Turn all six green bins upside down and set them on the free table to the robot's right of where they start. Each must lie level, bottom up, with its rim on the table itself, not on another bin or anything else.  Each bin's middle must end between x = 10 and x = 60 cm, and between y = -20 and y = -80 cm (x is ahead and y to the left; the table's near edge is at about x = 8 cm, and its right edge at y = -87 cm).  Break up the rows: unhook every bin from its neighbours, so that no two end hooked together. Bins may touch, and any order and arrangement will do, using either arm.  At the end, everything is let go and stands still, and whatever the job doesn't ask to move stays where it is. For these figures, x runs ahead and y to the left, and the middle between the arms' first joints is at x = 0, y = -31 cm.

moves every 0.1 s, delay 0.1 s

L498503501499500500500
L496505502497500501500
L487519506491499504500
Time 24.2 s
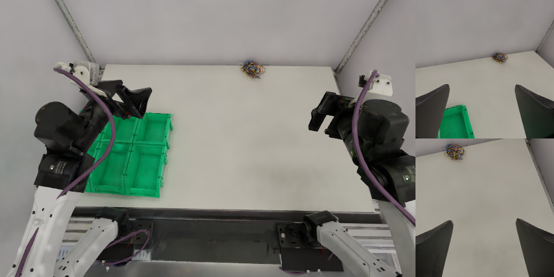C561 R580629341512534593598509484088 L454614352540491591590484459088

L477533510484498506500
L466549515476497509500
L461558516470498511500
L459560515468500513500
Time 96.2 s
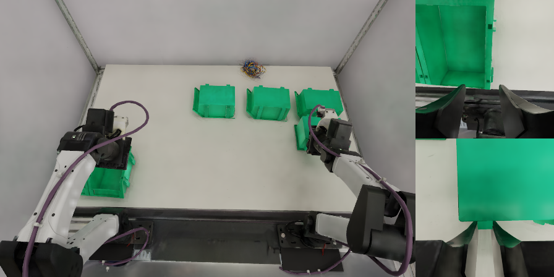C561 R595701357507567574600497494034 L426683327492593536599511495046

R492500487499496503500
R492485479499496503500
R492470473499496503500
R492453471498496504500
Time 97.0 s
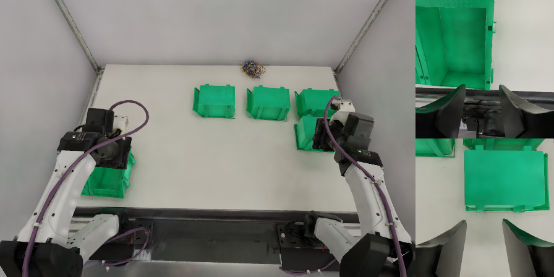C561 R596678352508561579600495494051 L426683327492593537599511495046

R488503483490496506500
R490507487492496505500
R491504491495497504500
R492501494497497504500
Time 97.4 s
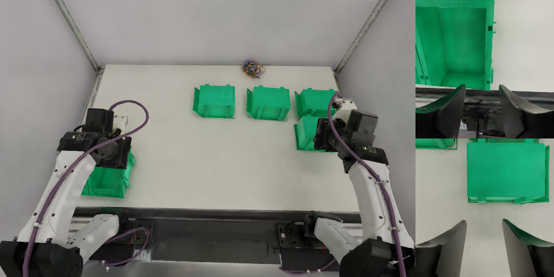C561 R595677349506566575600496495051 L426683327492593537599510495046

R492500495498497504500
R493499496498497503500
R495498498499498502500
R497497499
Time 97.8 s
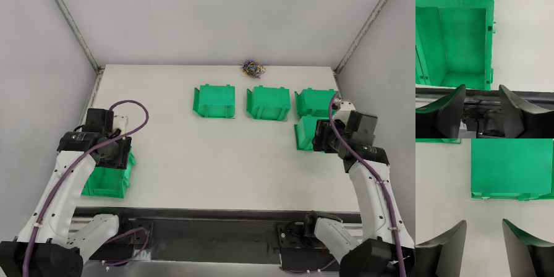C561 R594678348503568573600499497051 L426683327492593537599510495046

R499499500
hold
hold
hold
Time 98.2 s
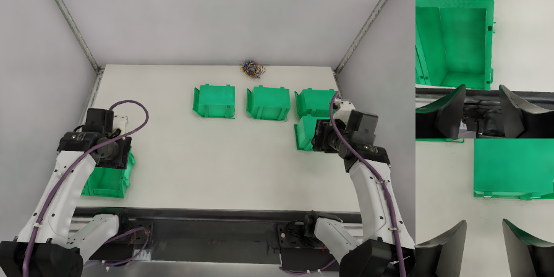C561 R593678348502568573600500498051 L426683327492593537599510495046

R501499501501500500508 L498503494499500500500
R501499501501500500508 L495505489498500500500
R501499501501500500506 L495518488492500500500
L497532487486501500500
L499546489480502499500
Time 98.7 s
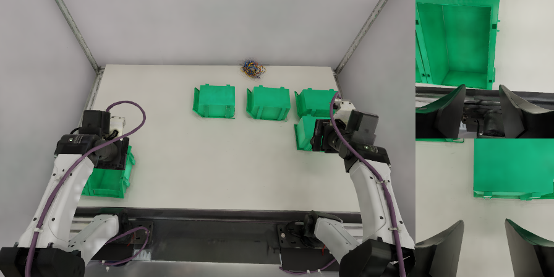C561 R593678348502568573600500498059 L425684326492593537599510497046

L500551493478502499500
L500552496479501499500
L501550498481501499500
L501543498484501499500
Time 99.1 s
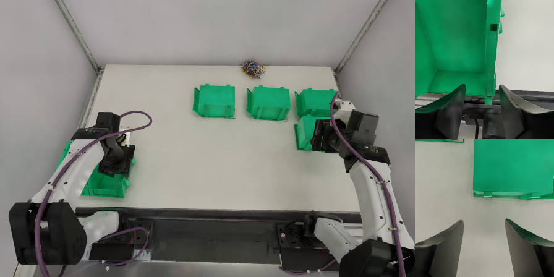C561 R593678348502568573600500498059 L425698324493599514600508494046

L501536497486501499500
L500523497491501499500
L500513496495501499500
L500507494497501499500
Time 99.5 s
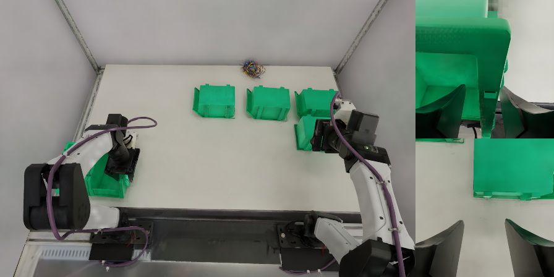C561 R593677348502568573600500498059 L425708325494600502600506494046

L500505492496501500500
L500505490496501500460
L500505489495501500460
L500504490495501500467
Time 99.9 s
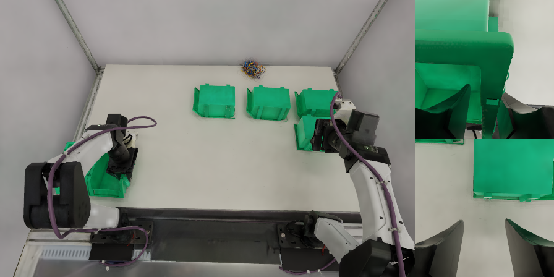C561 R594677348502568574600500498059 L425709325494600503600506494019

L500503492496501500495
L500503493496501500495
L500503493497501500495
L500499494497501500495
L500495494497501500495
L500479494497501500495
L500463494497501500495
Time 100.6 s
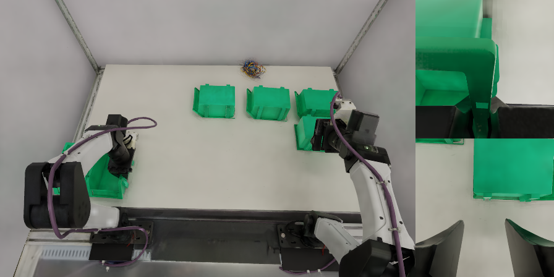C561 R594677348502568574600500498059 L425709325494600503600506493005

R495500499499500502500 L500445494
R490498499498499504500 L500434498
R473492500496497511500 L500435498
R457487500494495518500 L500442494
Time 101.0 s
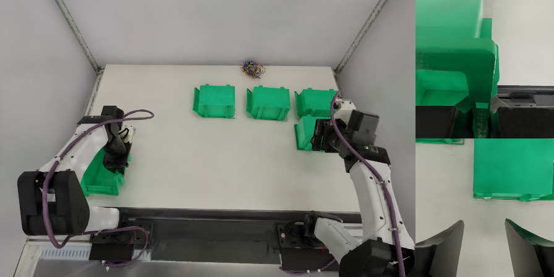C561 R593677348501568574600500498059 L425696325495600502600505493005

R438479499492493527500 L503449493499501499495
R427478497489492533500 L506452494501502498495
R421479493487492536500 L516451501509506494495
R418479492485492538500 L525449508517510490495
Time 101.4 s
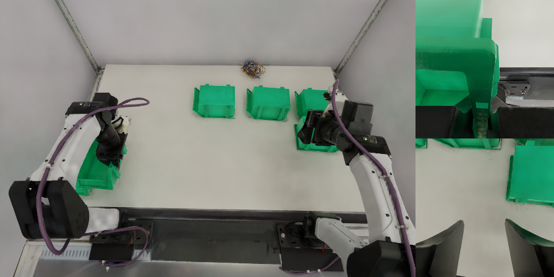C561 R577670351481567571598521506059 L425683326496600502600504493005

R418477491484492539500 L535447515524514485495
R418474492484492539500 L543446520529518482495
R418472493484491539500 L547448524532519480495
R418469495486491539500 L550450528534520479495
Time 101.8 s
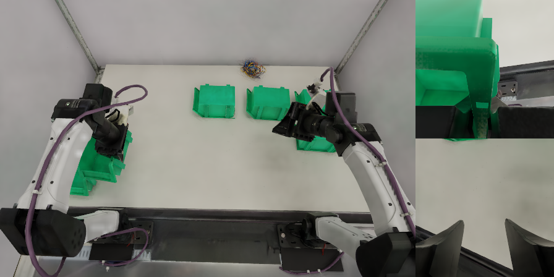C561 R554665349451563560584554511059 L434670329510597522598494482005

R418464499488492539500 L551458533537520478495
R418460501489492540500 L553464536539520477495
R418460501489492540500 L554473537540521477495
R420463501488491539500 L554481536539521477495
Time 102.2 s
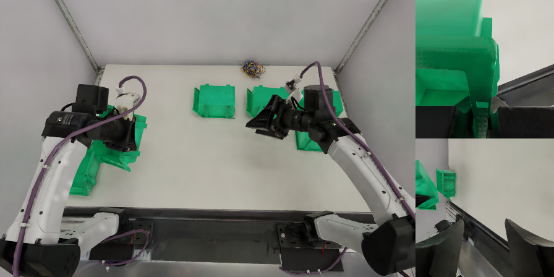C561 R531656349426547548559580511059 L446662334533583545592484463005

R421465501488491539500 L555480539541521476495
R422463502489491539500 L556474542543521475495
R431463502490492536500 L557467542545521474495
R439463501492493533500 L558460541547521474495
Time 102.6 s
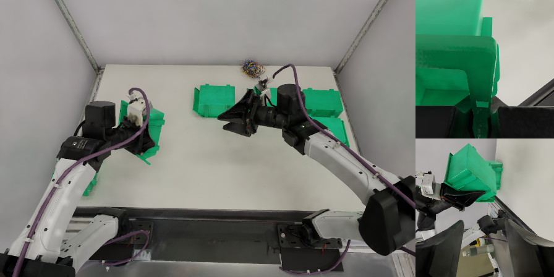C561 R507650349410524536528596504059 L459667341555561557580481443005

R459467501495496525500 L557456538547521474495
R474473500497498518500 L555453534546520474495
R487480500499500511500 L546450529541517477495
R493487501499501507500 L538451522537515479495
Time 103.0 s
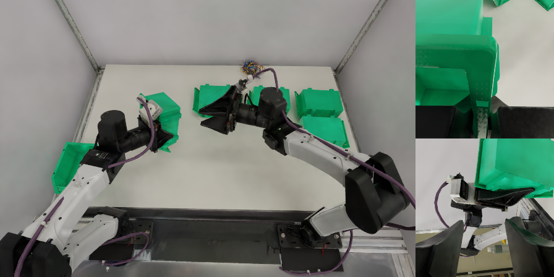C561 R494643349405505530505600500059 L472669350573531560566486427005

R495495502499501504500 L527451514530511484495
R495499502 L518452507524508488495
R495502502 L513456502519505491495
R495504501 L511465499514504494495
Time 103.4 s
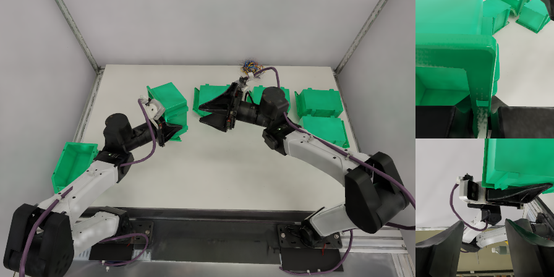C561 R494640349405500530501600501059 L478664355580511558559493420005

R495504501 L509474498510504495495
R497502501 L508478498508503496495
R499501502 L506481498507502496495
L504485499505501497495
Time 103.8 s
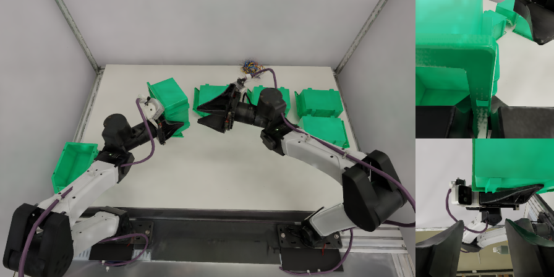C561 R493641349405501530500600499059 L480660355582505557557497418005

L501489500504501498495
L500493501
L499496501
L499498501
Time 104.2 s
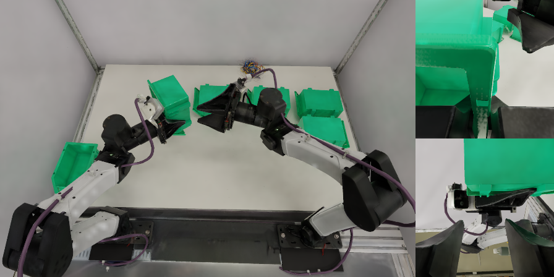C561 R493641349405501531500600499059 L481657355583501555555499417005

L498499501
L498499501
L499499501
hold
hold
